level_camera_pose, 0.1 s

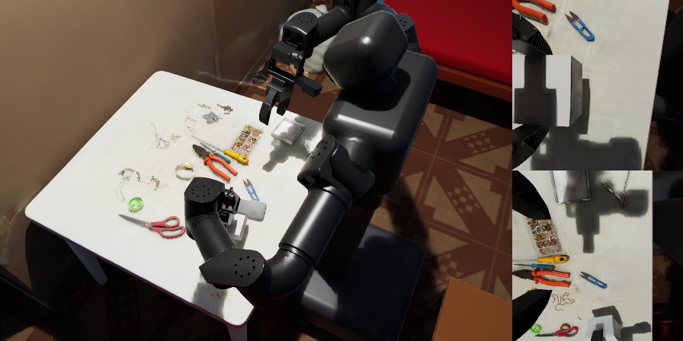R 48 1059 934, -20 93 -32, -53 -38 -76, 94. L -80 1163 628, 9 98 20, -26 21 -94, 84. Camera 1232, 0 82 57, 100 0 0
R512765484480593468447462424094 L480791407509598520474521406084

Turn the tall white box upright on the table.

R514766479466574443458433439094 L486784418520585548475552418074
